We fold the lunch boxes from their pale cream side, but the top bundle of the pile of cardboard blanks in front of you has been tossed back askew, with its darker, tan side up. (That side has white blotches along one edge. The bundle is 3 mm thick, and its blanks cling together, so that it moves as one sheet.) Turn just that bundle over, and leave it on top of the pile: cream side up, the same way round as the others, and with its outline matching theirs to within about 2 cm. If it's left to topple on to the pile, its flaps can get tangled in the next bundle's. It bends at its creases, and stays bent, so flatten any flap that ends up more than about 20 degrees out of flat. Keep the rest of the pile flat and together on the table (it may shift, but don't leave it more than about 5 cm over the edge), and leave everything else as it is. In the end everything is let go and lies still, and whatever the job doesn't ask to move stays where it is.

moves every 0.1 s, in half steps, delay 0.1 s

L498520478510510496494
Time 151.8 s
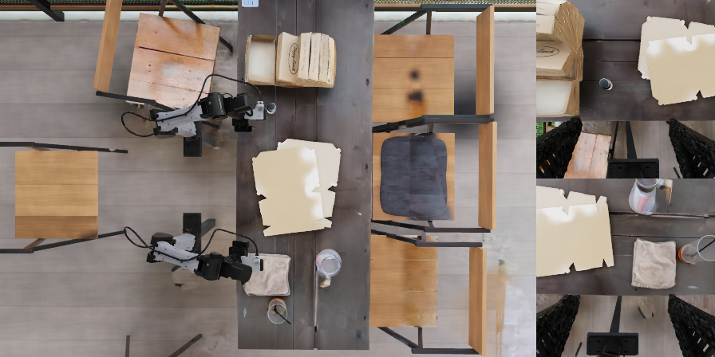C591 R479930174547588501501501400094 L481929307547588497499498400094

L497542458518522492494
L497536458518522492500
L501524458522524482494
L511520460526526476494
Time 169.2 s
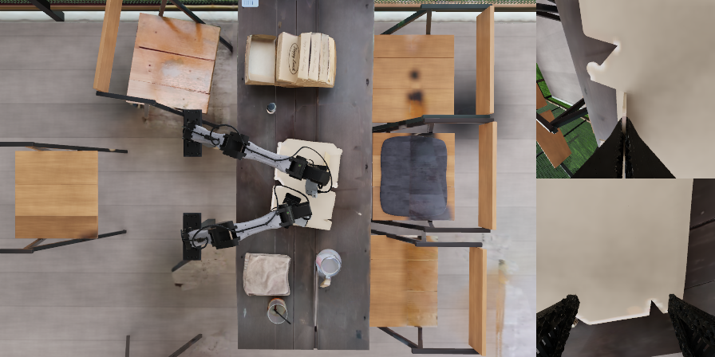C591 R517994216507600505459507409094 L555985253553585497416553510003

R500506518 L500578504498498510497
R496502514 L500576504498498510497
R496502512 L500576504498498510497
R496502512 L500568504500498510497
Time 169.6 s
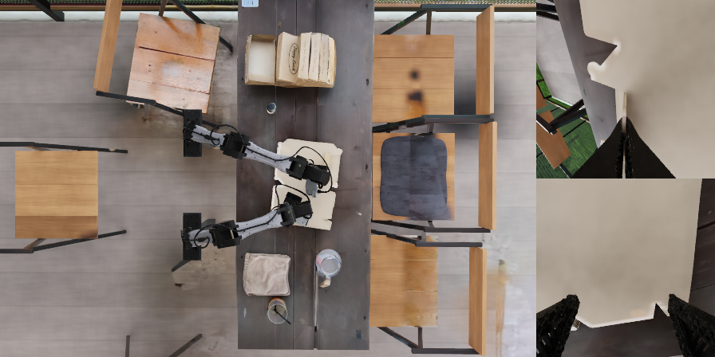C591 R517995217507600505458507410094 L555988253552585496415552510003

R496502512 L496548502500498508497
R494502510 L498518500
R490504506 L500496498
R488504500 L502488498
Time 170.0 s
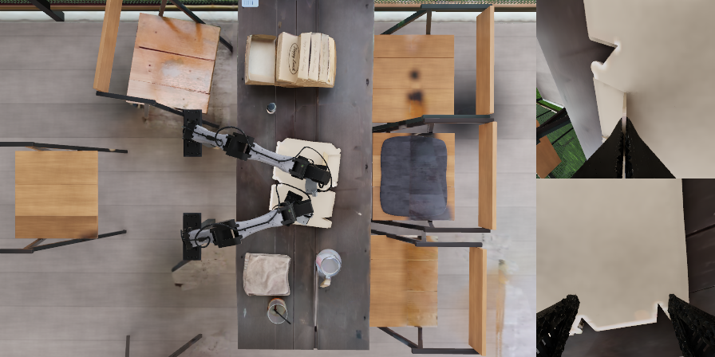C591 R518995218507600505458508410094 L554997254548588497413548510003

R492502498 L502488498
R496500498 L502488498
L502488498
L502490498
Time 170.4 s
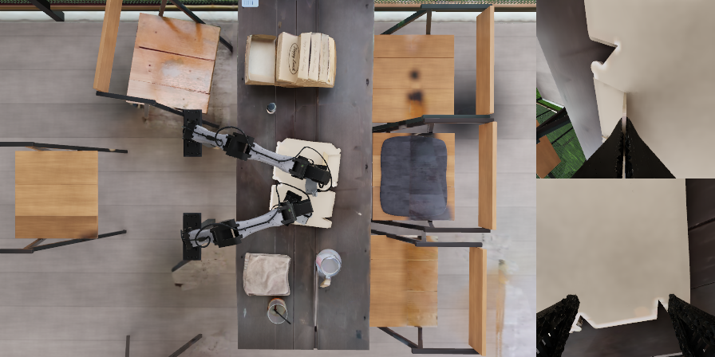C591 R517995218505600505457507410094 L554997254548588497413548509003

L502490498
L502490498
L502490498
L502490498
L502490498
L502490498
L502490498
L502490498
L502490498
L502490498
L502492498
L502492498
R500516500 L502492500500500498517
R500530500 L502492500500500498517
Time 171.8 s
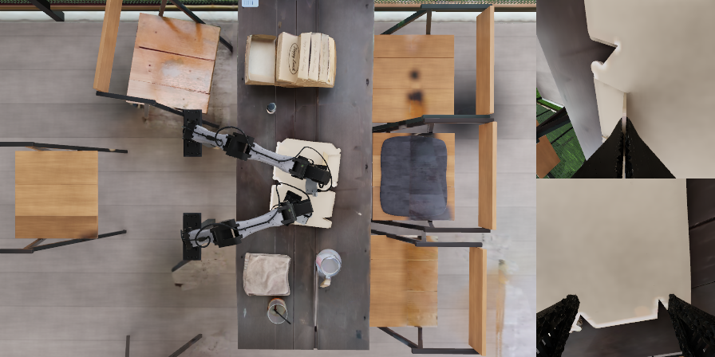C591 R517995218505600505457507410094 L554997254548588497413548509005

R500554500 L502494500500500498529
R498578498 L500500502502502500516
R498586498 L500502504504502500508
R502584500 L500504504
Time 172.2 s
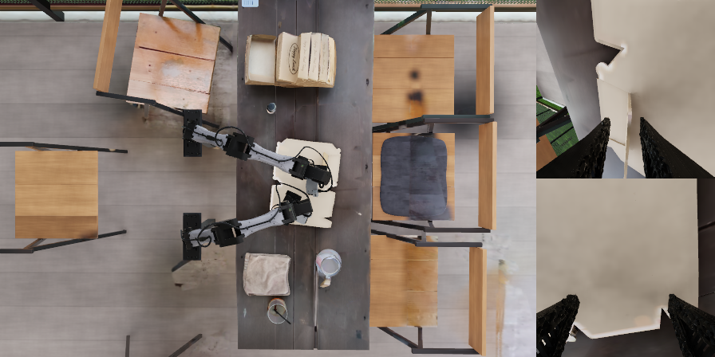C591 R516999218504600505457506410094 L555996253549587496413549507034

R502570500 L516492502500500492500
R502574500 L532482501498500484500
R502574500 L548470501494500476500
R502574498 L558462501494498470500
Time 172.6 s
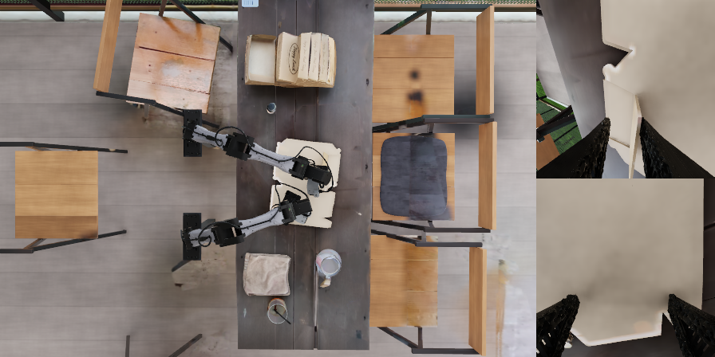C591 R516999218505600504457506410094 L557995253552585494415553506034

R502572498 L560460505492498470500
R502574500 L564456505493496466500
R500574500 L556470509494496472500
R500572500 L548484511496496478500
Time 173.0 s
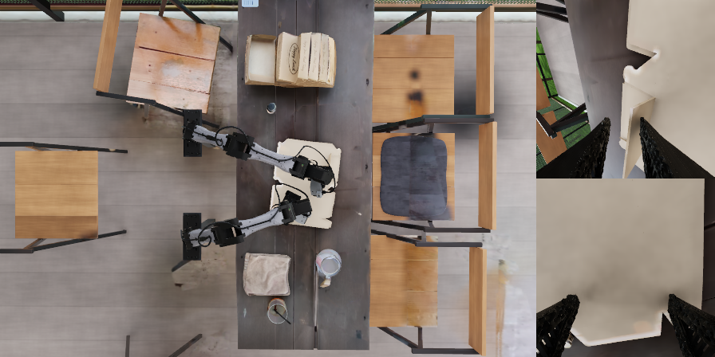C591 R516999218505600504457506410094 L562991251560579491421561504034

R500574500 L536508513500496486500
R500572500 L526528514502498492500
R500572500 L522544512504498496500
R500572500 L520562514
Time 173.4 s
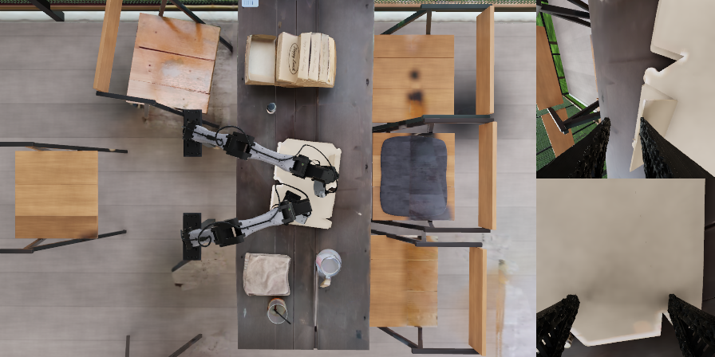C591 R516999218505600504457506410094 L566988251566575490425566502034

R500574500 L516588514506498504500
R500572500 L512614514508498508500
R500572500 L508640516510498514500
R500572500 L502652516510498516500
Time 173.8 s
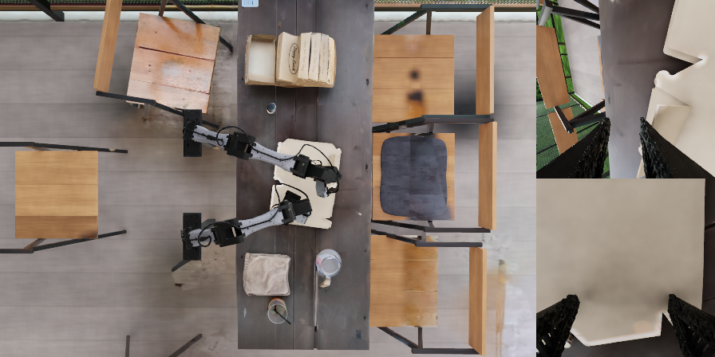C591 R516999218505600504457506410094 L569987250570571488429570500034

R500572500 L494646518512498518500
R500572500 L484640520512498522500
R500572500 L476644522514498526500
R500574500 L470640522514498528500
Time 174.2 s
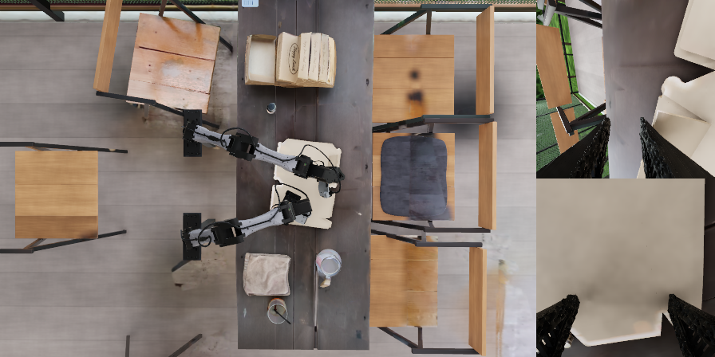C591 R516999218505600504457506410094 L573991250573567488432573499034

R500572500 L468638521516498530500
R500572500 L466638521516498530500
R500572500 L466636521516498530500
R500538500 L464594523514498526500
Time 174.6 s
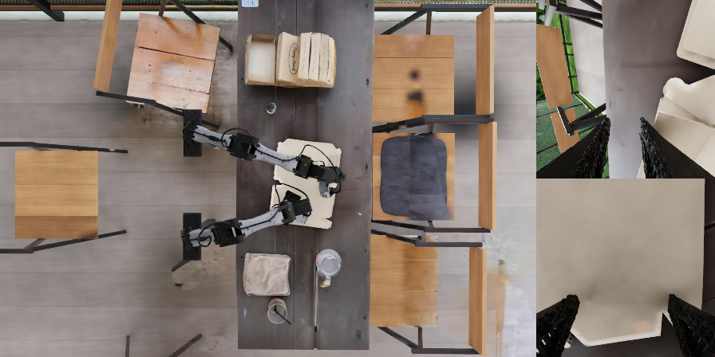C591 R516999218505600504457506410094 L574992250573567488433574499034

R500502500 L464550523514498524500
R502456500502498492500 L460504523512500520500
R502412500500498484500 L456460523510500516500
R494370490502498476500 L443416533510500512500
R486328482503498468500 L439382541508500508500
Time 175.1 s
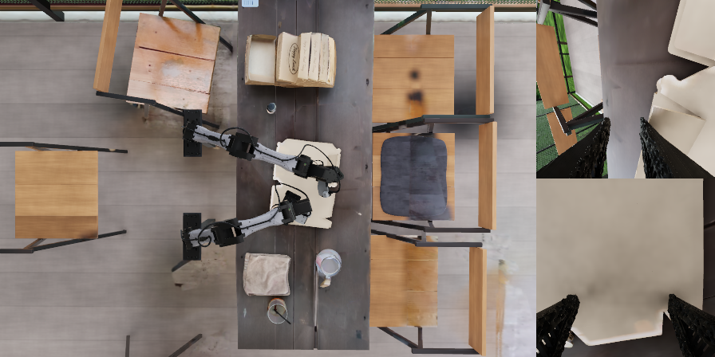C591 R516999218505600504457506410094 L571990251570570489429571500034

R488348482502498470500 L453404537506500504500
R467366463498498472500 L439418553506500504500
R445394443494498476500 L419448569508500510500
R435420435492498482500 L413476569510502514500
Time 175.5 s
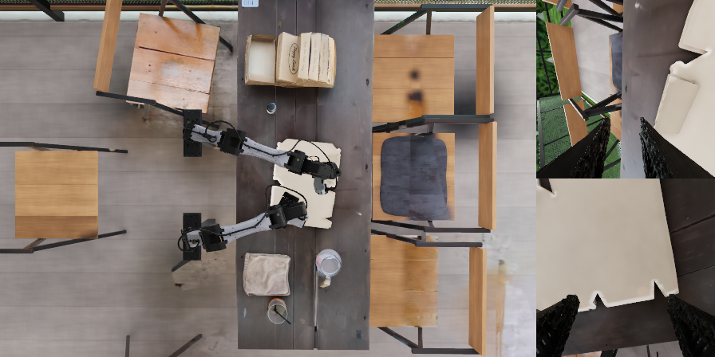C591 R514979217520598508459516410094 L564971255572569489431572499034

R447428439492498482500 L433474557508502508500
R467444447492500482500 L453478541506504504500
R473466456492500486500 L462494529506504504500
R475474462492500488500 L468504523506504506500
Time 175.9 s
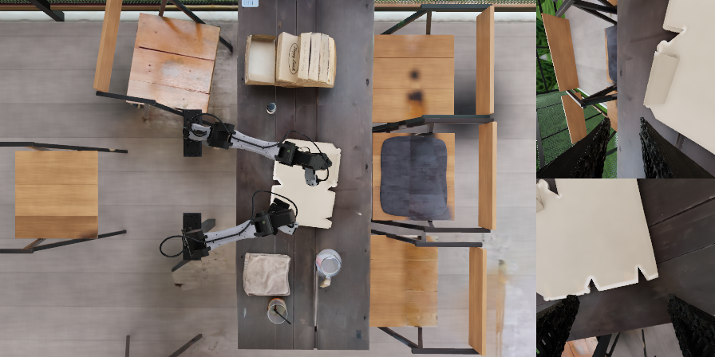C591 R506970212525597508460518410094 L555964263570570491429571499034

R481472466494500488500 L472504522504504504500
R487468468494500486500 L474498522504504504500
R489468468494500484500 L474496522504504502500
R487470468494500486500 L478492522504504502500
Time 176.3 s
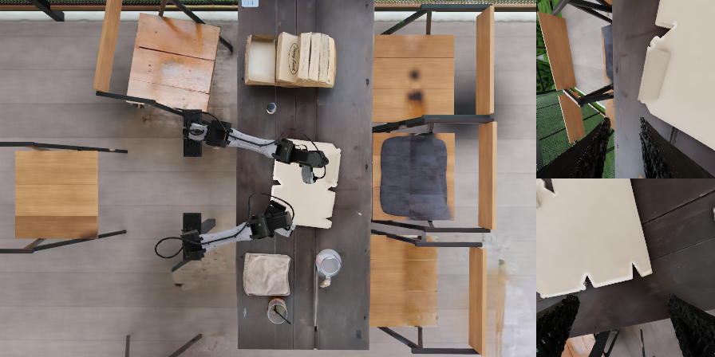C591 R503968209526596508460518410094 L552964266569572491428569499034

R487472468494500486500 L476494520504504502500
R490472470494500486500 L480498516504504502500
R492478474494500488500 L482504514506504502500
R496480478494500488500 L486506510506504502500
